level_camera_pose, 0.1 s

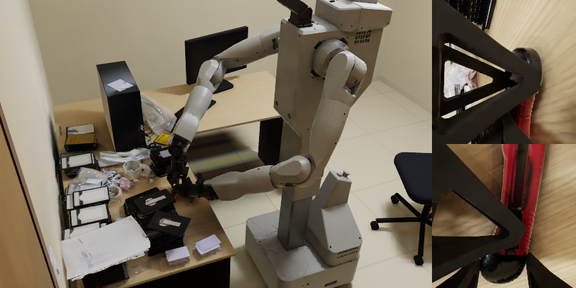R -181 1328 1591, -2 100 -9, -100 -1 9, 44. L -188 1324 1556, -79 39 47, 39 91 -9, 0. Base. Head 0 50. Camera 1349, 0 56 83, 100 0 0
R455832648498600491400499509044 L453831639421539547539591491000 B500500500 E500500

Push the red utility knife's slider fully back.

R455832648498600491400499509000 L453831638421540546540591490000
